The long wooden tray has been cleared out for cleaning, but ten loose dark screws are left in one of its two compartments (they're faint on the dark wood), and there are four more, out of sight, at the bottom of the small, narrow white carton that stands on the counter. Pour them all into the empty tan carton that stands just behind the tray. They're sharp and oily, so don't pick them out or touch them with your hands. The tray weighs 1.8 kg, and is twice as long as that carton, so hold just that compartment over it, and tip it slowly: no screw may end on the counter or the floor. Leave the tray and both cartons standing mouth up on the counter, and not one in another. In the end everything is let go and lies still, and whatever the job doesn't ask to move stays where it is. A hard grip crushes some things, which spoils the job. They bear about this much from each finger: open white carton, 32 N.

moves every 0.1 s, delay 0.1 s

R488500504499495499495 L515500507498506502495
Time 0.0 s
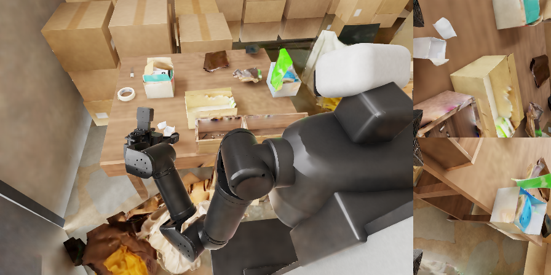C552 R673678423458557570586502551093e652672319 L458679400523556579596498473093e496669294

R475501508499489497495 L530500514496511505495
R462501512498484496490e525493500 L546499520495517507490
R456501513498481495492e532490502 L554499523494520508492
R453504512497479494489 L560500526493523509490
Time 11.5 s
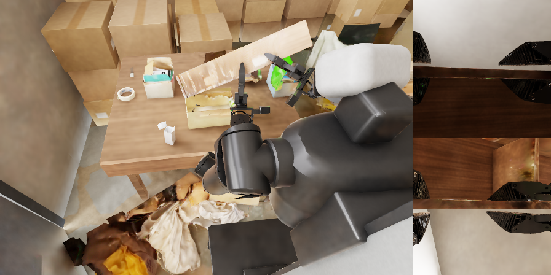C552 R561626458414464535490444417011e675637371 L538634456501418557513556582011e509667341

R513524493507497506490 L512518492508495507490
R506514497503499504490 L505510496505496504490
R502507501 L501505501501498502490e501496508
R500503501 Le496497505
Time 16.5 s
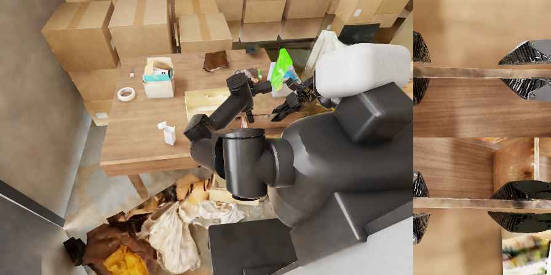C552 R583709443439579496492499600011e662649370 L558710441538593505509502400011e498648363

R499502497 L499505496
R499502497 L500504496
R499502497 L500504496
R499502497 L500503497
R499502497 L500503497
R499502497 L500503497
R499502497 L500503497
R499502497 L500503498
R499501497 L500502498
R499501497 L500502498
R499501497 L500502498
R499501497 L500502498
R499501497 L500502498
R499501497 L500502498
R499501497 L500502498
R499501497499500500520 L500502498499500501520
R499501497499500500520 L500502498499500501520
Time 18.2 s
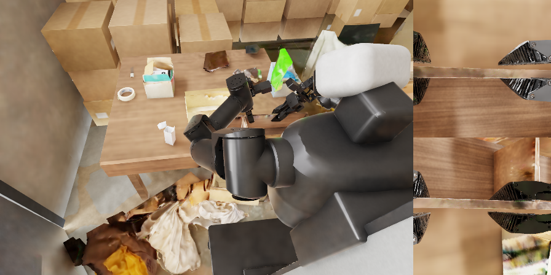C552 R583709443439579495492499600011e662649370 L558710440538592505509501400011e498648363

R499500498500499501518 L500501498499500500518
R501499503501500500508 L501497502501501499508
R503499504 L501497502
R502499504 L500498501
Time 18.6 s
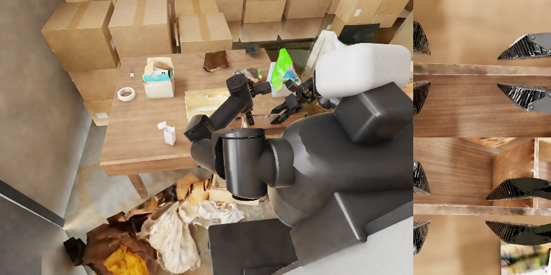C552 R582710441439579494490500600030e662649370 L558711440537593503509500400030e498648363

R501499503
R501499502
R509488502 L492482500
R517477502 L484465498500499500500
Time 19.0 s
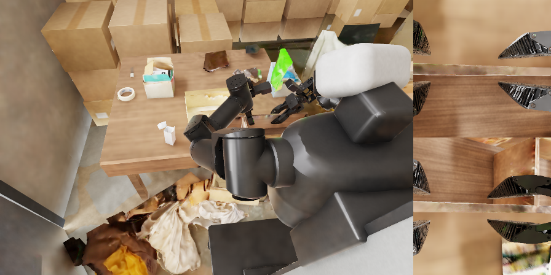C552 R583709442439579494490500600030e662648370 L557710439537593503509500400030e497648362

R520462506 L470451497503496497500
R517455507 L461448493505493495500
R503450512501501499500 L447455485507489492500
R492450515501502497500 L443461480509487490500
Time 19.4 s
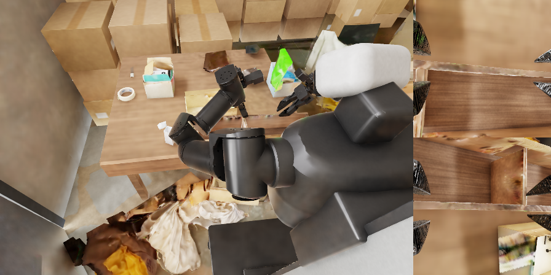C552 R590695444439579494491501600030e667644372 L545692437542590510516503401030e485646356

R477451516501501497500 L436472475510484488500
R470455518501501497500 L435477473511482487500
R464462519501501497500 L431485470510481487507
R461465519501501496500 L430489470511481487507
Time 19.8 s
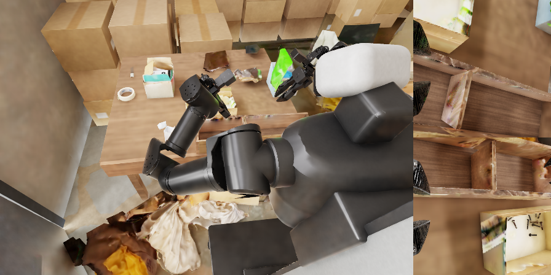C552 R582677450443582496495500600030e660636382 L522681427552579532539512409031e471651331

R458472519501501496500 L428495470511480487512
R457476520501501496500 L428499468511479486508
R462485517500502496500 L428505468511479485512
R466490515500502496500 L428510468510479485509
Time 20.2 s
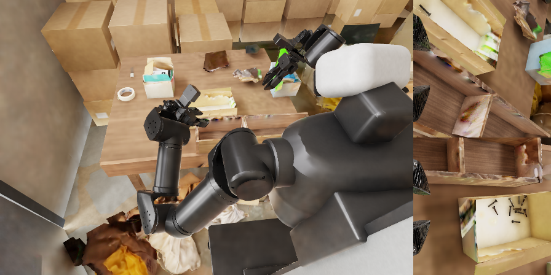C552 R566667458447585498497500600030e644627391 L495678416555560558563516424042e476659300

R482496509 L428517469510478485513
R494498503 L430521470510479485509
Re504493502 L434531472510479485513e528507485
Re505492502 L436537475510480486509e518505494
